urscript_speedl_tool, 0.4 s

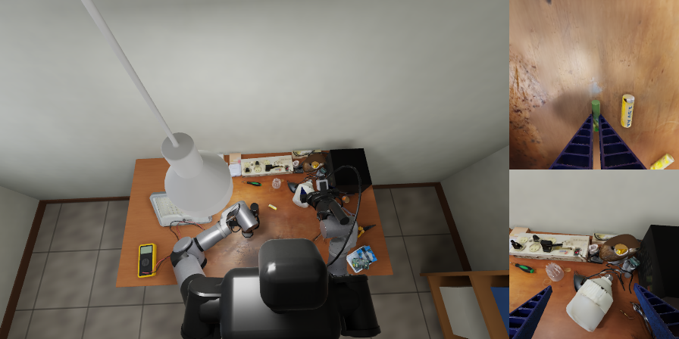R 250 1100 392, -16 56 81, 98 1 19, 103. L -48 1313 241, 0 100 1, 1 -1 100, 9. Camera 1336, -2 92 40, 100 2 0

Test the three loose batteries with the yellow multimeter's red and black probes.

speedl(in_tool([0.000, 0.000, 0.000, 0.00, 0.00, 0.00]), a=5) # right
rq_move(0) # right
speedl(in_tool([-0.004, -0.001, 0.015, 0.01, -0.01, -0.03]), a=5) # left
rq_move(255) # left
